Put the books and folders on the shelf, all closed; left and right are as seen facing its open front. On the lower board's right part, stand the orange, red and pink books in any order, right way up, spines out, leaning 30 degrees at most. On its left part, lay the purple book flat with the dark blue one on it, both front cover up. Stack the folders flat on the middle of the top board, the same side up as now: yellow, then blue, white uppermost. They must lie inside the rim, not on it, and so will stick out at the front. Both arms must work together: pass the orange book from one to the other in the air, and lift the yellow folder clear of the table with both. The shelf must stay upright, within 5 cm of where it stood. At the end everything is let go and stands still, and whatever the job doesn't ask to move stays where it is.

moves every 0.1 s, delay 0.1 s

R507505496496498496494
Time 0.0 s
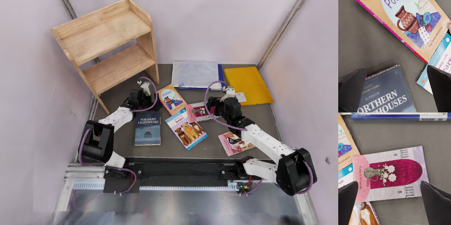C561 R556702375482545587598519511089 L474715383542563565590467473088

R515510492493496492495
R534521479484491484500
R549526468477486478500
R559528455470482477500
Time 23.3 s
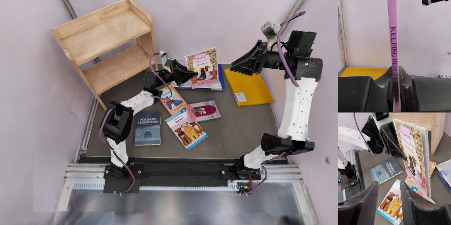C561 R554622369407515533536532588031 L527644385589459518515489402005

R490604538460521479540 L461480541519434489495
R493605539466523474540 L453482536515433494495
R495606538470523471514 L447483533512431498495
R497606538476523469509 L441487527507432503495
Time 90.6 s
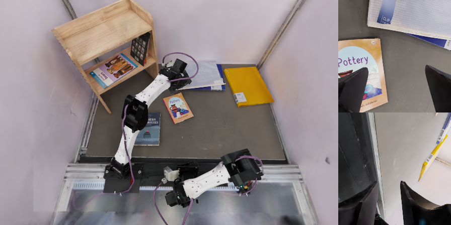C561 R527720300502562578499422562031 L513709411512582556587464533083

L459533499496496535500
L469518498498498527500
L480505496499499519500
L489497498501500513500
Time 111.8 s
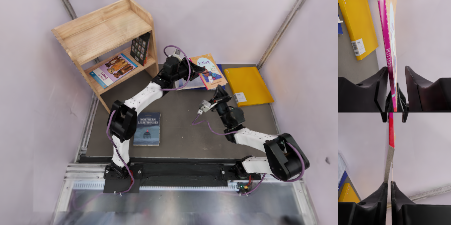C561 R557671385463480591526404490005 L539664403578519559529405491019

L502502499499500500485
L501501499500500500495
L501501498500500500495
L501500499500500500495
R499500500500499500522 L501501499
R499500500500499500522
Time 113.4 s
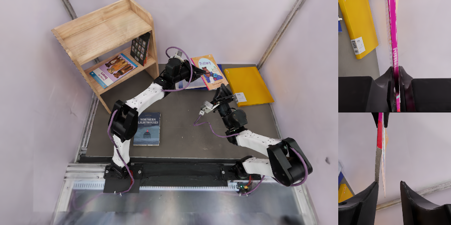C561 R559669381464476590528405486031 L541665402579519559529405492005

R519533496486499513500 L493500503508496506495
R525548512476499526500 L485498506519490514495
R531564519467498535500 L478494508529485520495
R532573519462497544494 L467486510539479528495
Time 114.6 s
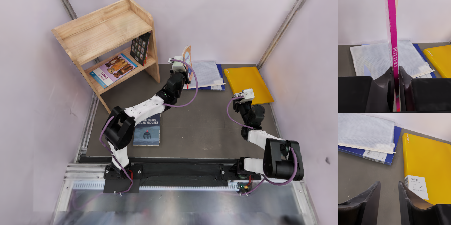C561 R590699387486509599598488515026 L516667409523503597596481478005

R518544499470512560500 L418461486515451546495
R518541498472514560500 L417465480507450543495
R519538497472516560500 L419472476500451540495
R519536496474518560500 L429482475493456534495
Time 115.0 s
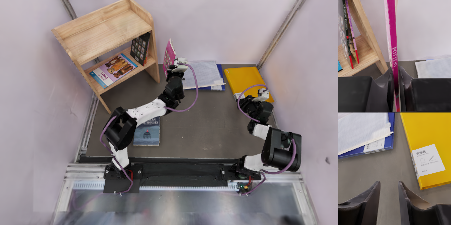C561 R599709388491525596591542497026 L495657407482487597595523521005

R519535495474519560500 L440491476488462529495
R517533495476519558500 L456498481487471522495
R515531494478519555500 L468498486488479517495
R511526494481517548500 L480498492491487511495
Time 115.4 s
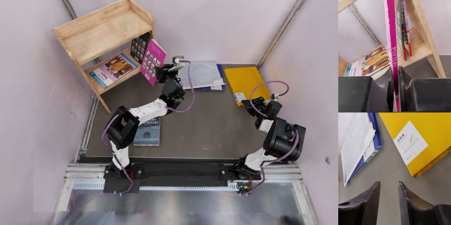C561 R608717388494540592555578470026 L480653401453484587574546549005

R508522494483515542500 L489498496493493508495
R504517495487511533500 L496498500495497505495
R502514496489508526500 L499498502496499505495
R498513496491504518500 L500498503497499504495
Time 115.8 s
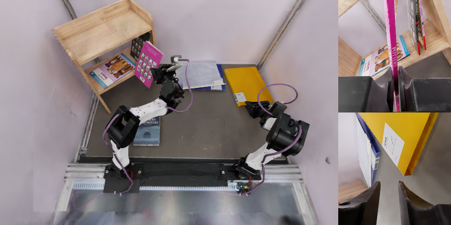C561 R613720387492547588520587455026 L476653398446486583568551553005

R496511496493502512500 L500498503497500504495
R495510496494500508500 L501498503498500504495
R495511496495500506500 L501498503498500503495
R496511496495500506500 L502498503
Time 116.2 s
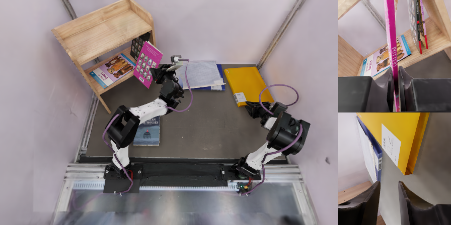C561 R613721387491548587511587453026 L476653398446486583567553552005

R496511496495500505500 L502499502
R496510496495500505500 L502500502
R498506497497500503500 L502501501
R499502499
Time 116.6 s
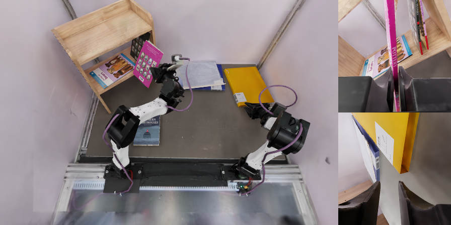C561 R612723386489551585508586449026 L476653399446486583565555552005

hold
hold
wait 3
L492498512
L483498523
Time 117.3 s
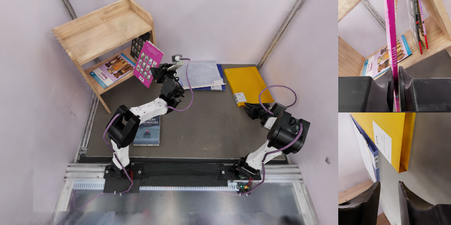C561 R612723386488552585507586449026 L476653399446486583565556552005

L471499538
L464501548
L466503553501503498495
L470505555502504497495
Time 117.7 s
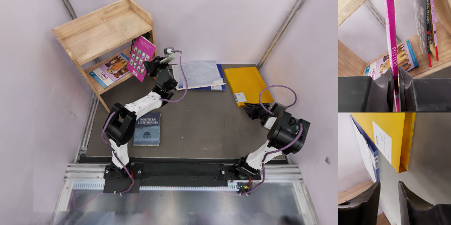C561 R612723386488552585507586449026 L465651410443485581563555554005

L481506555503505494495
L489505556505505492495
L501504552505505492495
L508504549504504493495
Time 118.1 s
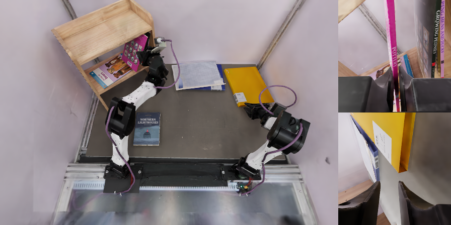C561 R612723386488552585507586449026 L457651427444485581566551555005

L510505534505503492495
L508505522506502491495
L504505509505501492495
L504506505504501494495
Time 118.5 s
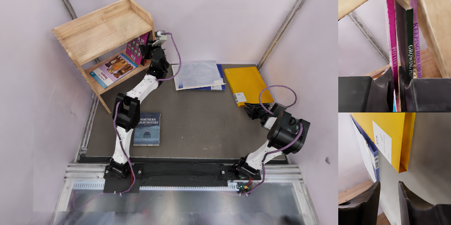C561 R612723386488552585507586449026 L459652438445484582570545556005

L503512503502500495495
L503517502502501496495
L502516502502501496514
L502516501502501496511
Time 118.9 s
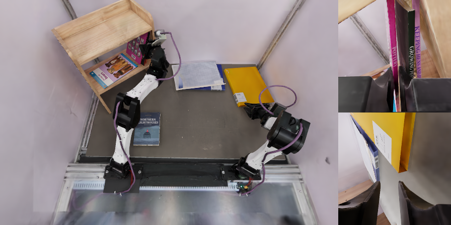C561 R612723386488552585507586449026 L459652438445484582571543556005

L500515500502500496522
L501517499499501498513
L504517496498501499510
L508518493497502500500
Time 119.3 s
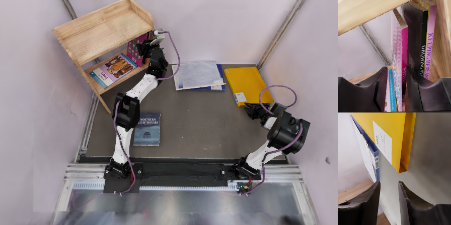C561 R612723386488552585507586449026 L457650438443482580571538559026

L512517487496501500500
L517515480497501500500
L526509470
L534505460
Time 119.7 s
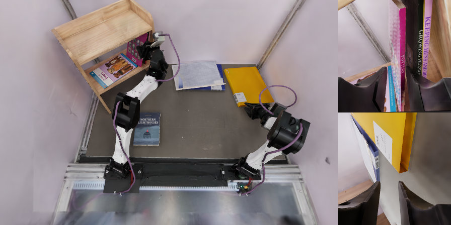C561 R612723386489551585507586449026 L458654437443483580571540558027

L525510460496500495500
L512516463493499492500
L491530461489496486500
L477541457486493483500
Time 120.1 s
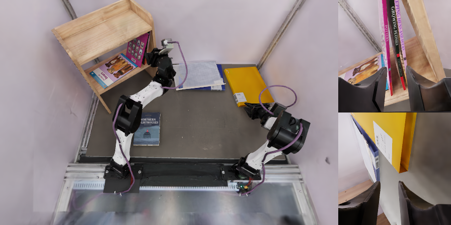C561 R612723386489551585507586449026 L468658428447489584574542552027

L471553450484492479540
L470561446484492476540
L469571440483491471540
L468577435482489467518
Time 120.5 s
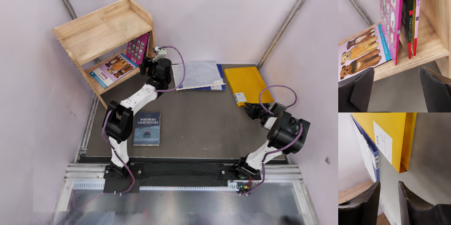C561 R612723386489551585507586449026 L463669417446511583581535548067

L469579428482484461514
L470579422481479456500
L472576418482470454500
L473573416482463453500
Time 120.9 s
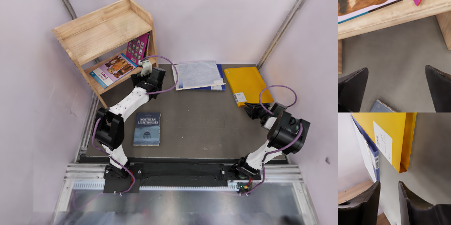C561 R612723386489551585507586449026 L455689401448545573584512552083

L476566417482455457500
L478561417482450461500
L481552423483448468500
L483546427483448474500
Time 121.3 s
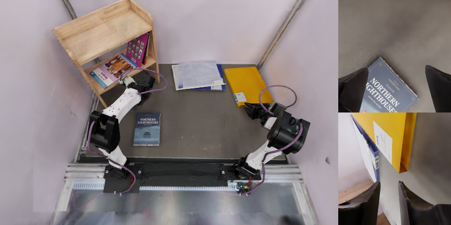C561 R612723386489551585507586449026 L449707382454578542559492580083

L485536437485453482500
L486529445486458488500
L488523455488468494500
L488519462489476498500
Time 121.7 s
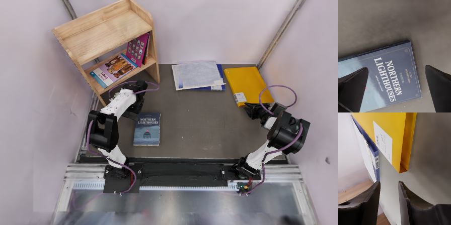C561 R612723386489551585507586449026 L447716368462592514519493598083

L489515470490485501500
L489512474491490504500
L488511478492494505500
L488511479493496506500
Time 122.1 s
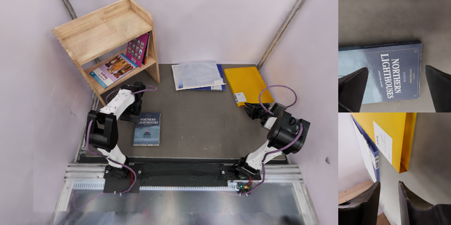C561 R612723386489551585507586449026 L447717365466594506504495600083

L487510480493498507500
L487510480493498507500
L488507483494498507500
L490504490496499506500
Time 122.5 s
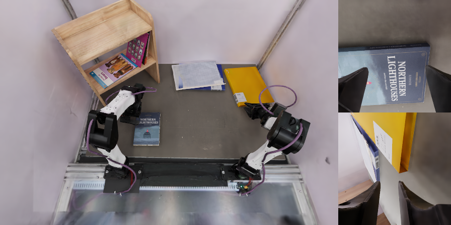C561 R612723386489551585507586449026 L446719362465594501502499600083

L492501495498500504500
L495501498
L497500499
hold
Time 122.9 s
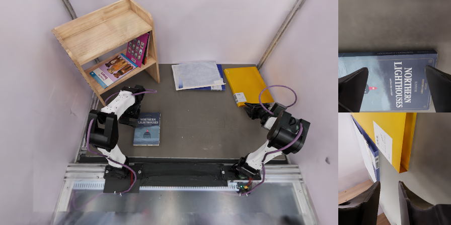C561 R612723386489551585507586449026 L444720360462592499501502600083

hold
hold
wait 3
L496503501501503500500
L491507502501506500500
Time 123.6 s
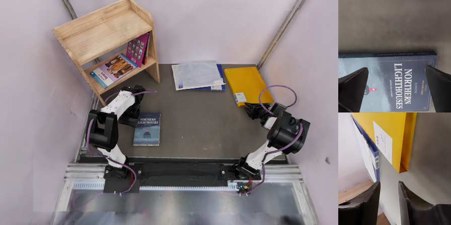C561 R612723386489551585507586449026 L444720360461592498501502600083

L485514502501505500500
L484517506503503499500
L488519509505502499500
L492520511505502499500
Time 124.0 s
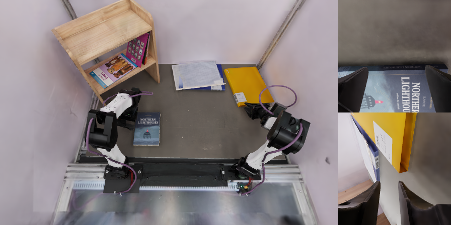C561 R612723386489551585507586449026 L439725357461592495503506600083

L498518512506502499500
L501516513505502500500
L505513511504501500500
L507511510504501500500
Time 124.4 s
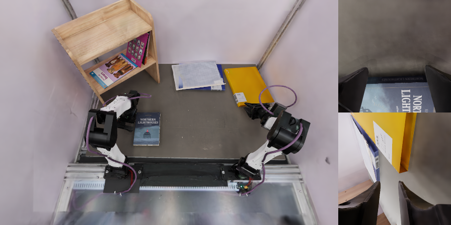C561 R612723386489551585507586449026 L437730358461592497504505600083

L513509510504503500500
L518508509504504500500
L524506512503508500500
L528505513502511499500
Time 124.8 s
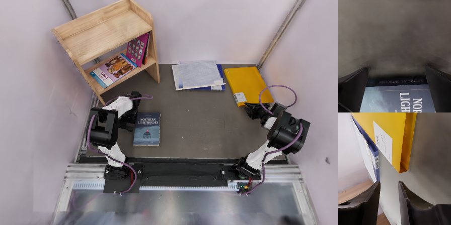C561 R612723386489551585507586449026 L438732358459591499506504600083

L535505516502515497500
L544505518501519494500
L552505519501524492500
L557505518500526491500
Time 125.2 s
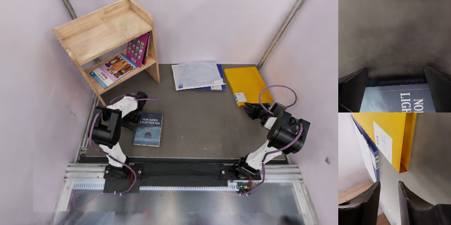C561 R612723386489551585507586449026 L442732360454588504517504598083

L560506515500527490500
L561506512499528490500
L562506508499528490500
L562506506498528490500
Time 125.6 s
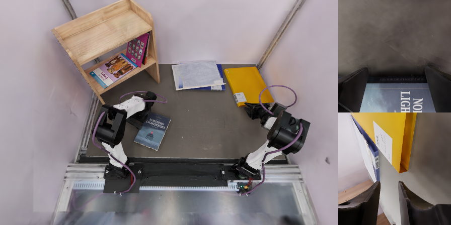C561 R612723386489551585507586449026 L452732363455588515539505592083

L563506502498528491500
L563506499497529491500
L563506495497529491500
L562506492496529491500
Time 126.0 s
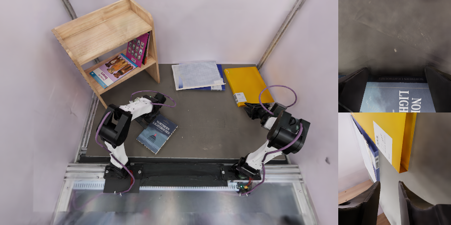C561 R612723386489551585507586449026 L464732364460588525560505580083

L561506488496528491500
L560507485495528491500
L559507481495529491500
L558507478495529492500
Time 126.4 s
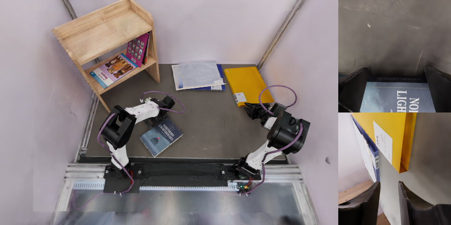C561 R612723386489551585507586449026 L475732361467588533578506563083

L556507474494529492500
L553507471494529493500
L549507468494528494500
L546507465494528494500
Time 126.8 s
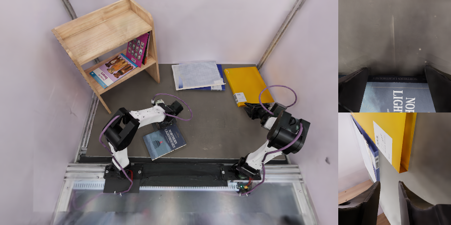C561 R612723386489551585507586449026 L487732357477589539591505542083

L542507462494528495500
L539507459494529495500
L534507458493527495500
L530507459492524496500
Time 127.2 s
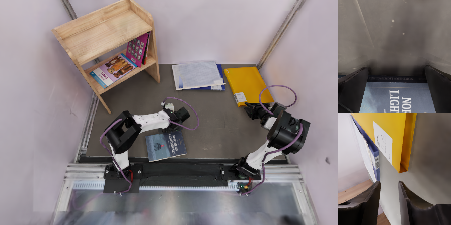C561 R612723386489551585507586449026 L495732350487589544598505520083

L523507465491519496500
L518506471491515496500
L514505475492511496500
L512504477492509497500
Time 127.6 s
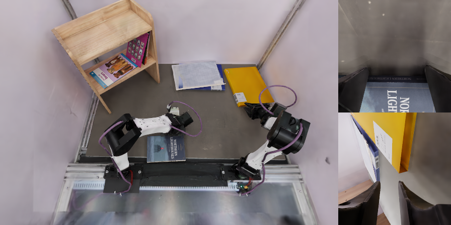C561 R612723386489551585507586449026 L500732346493589545600505507083

L511502479492508497500
L510500482493507497500
L510496486493506497500
L510491490493506497500
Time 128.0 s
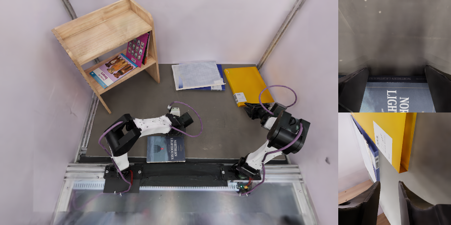C561 R612723386489551585507586449026 L500732345494590544600504505083

L511480492493506497486
L511469494494505496486
L510468484499512503489
L508471473503520510500
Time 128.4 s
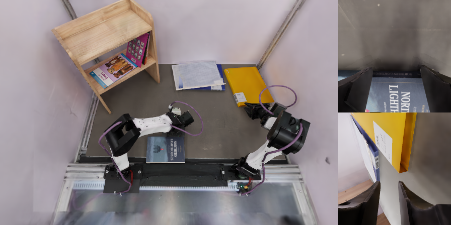C561 R612723386489551585507586449026 L500729343493592539600507501070

L506472460509531519500
L504473449511540527500
L499474448514545531474
L495474454516546532474
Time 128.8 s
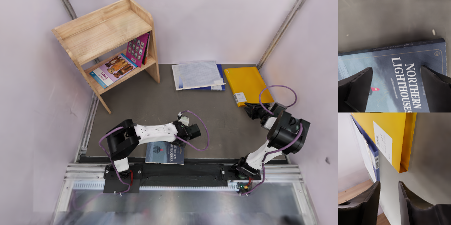C561 R612723386489551585507586449026 L500725329487588546591528471066

L494476459516546532481
L493480460517546533500
L492484462516544533500
L492487463516543532500
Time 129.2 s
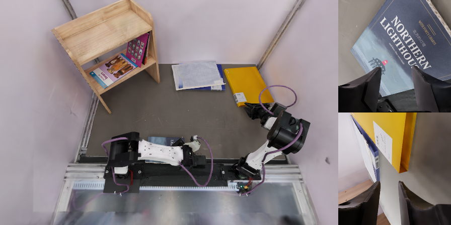C561 R612723386489551585507586449026 L498720313489576564555558440044

L493488470514536527500
L493489475513531523500
L494491484510522518500
L495493490508517514500
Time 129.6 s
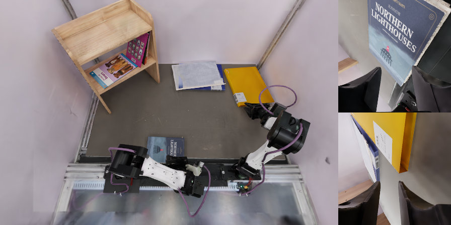C561 R612723386489551585507586449026 L497718302497566575513575435044

L497495495506510508500
L498496499504506505500
L499497499503504502500
L500498500503503502500
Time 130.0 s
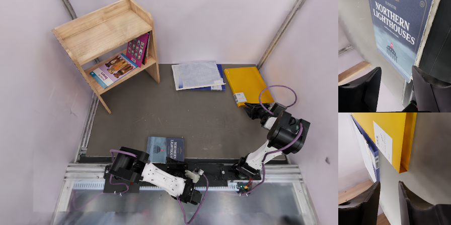C561 R612723386489551585507586449026 L496717300499563578501578437044

L500498499502502501500
L500498499
L500499498
hold
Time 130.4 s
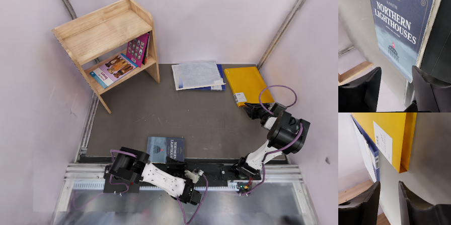C561 R612723386489551585507586449026 L496717301500562579499579438044

hold
hold
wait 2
L490500500
L479500500
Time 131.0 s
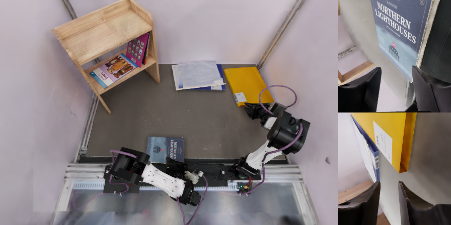C561 R612723386489551585507586449026 L496717300500561579498579439044

L480507498
L489511495499499497500
L499517495498498494500
L502524497497498494500
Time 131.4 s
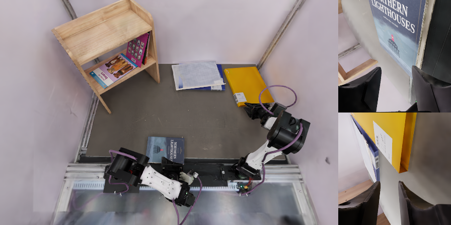C561 R612723386489551585507586449026 L490718301498559581493580441044

L503528500499498495500
L504528503501498495500
L506521506502498495500
L506515509502498494500
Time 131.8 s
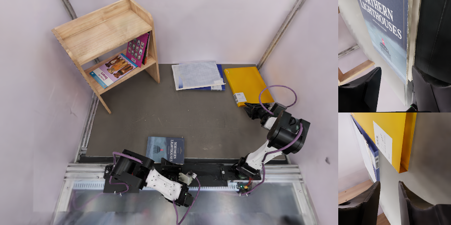C561 R612723386489551585507586449026 L489724301498558581493581442044

L507511510501498493500
L506510513500498494500
L505512514499498495500
L505513515499499496500
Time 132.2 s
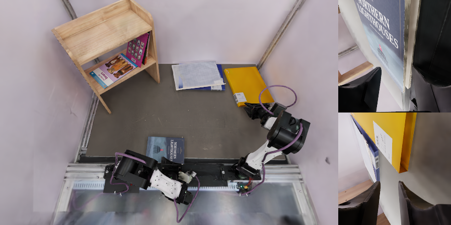C561 R612723386489551585507586449026 L489728304499556583495583444044

L506512516499499496500
L506512516499499496500
L507511515498499495500
L508509513497499495500
